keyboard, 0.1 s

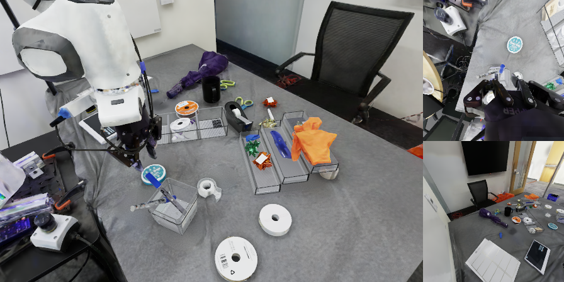R -180 411 392, 0 100 0, 54 0 84, 44. Camera 611, -4 67 74, 100 6 0

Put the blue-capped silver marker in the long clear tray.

> f11 w1
